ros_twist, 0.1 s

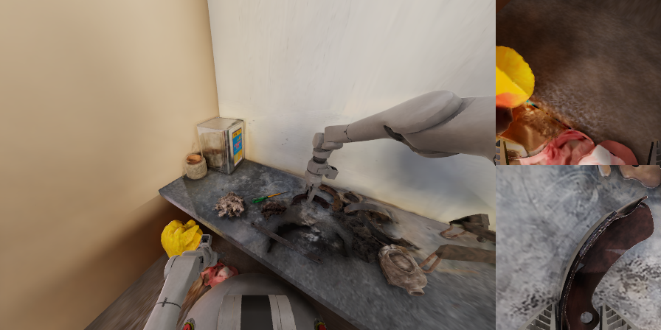R 603 -305 33, -1 0 -100, -99 10 1, 36. L 435 217 -237, 50 -2 -87, -1 -100 2, 119. Base. Camera 43 24 604, 84 0 -54, 0 -100 0

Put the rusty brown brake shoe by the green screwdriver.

right_twist: {linear: {x: 0.000, y: 0.000, z: 0.000}, angular: {x: 0.00, y: 0.00, z: 0.00}}
right_gripper: {position: 0.056}
left_twist: {linear: {x: 0.000, y: 0.000, z: 0.000}, angular: {x: 0.00, y: 0.00, z: 0.00}}
left_gripper: {position: 0.119}
cmd_vel: {linear: {x: 0.000, y: 0.000}, angular: {z: 0.00}}
